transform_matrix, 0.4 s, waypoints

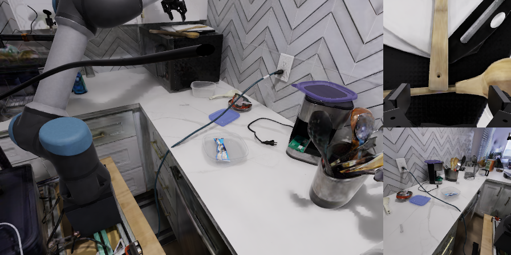R 608 612 421, 40 23 -88, 50 -87 0, 74. Camera 98 -558 552, 38 74 -56, 89 -45 1
matrix: 0.767 0.500 0.403 0.608 0.442 -0.866 0.235 0.612 0.466 -0.002 -0.885 0.421; gripper: 0.074

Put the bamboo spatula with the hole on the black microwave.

matrix: 0.767 0.499 0.403 0.583 0.441 -0.866 0.234 0.586 0.466 -0.002 -0.885 0.439; gripper: 0.085
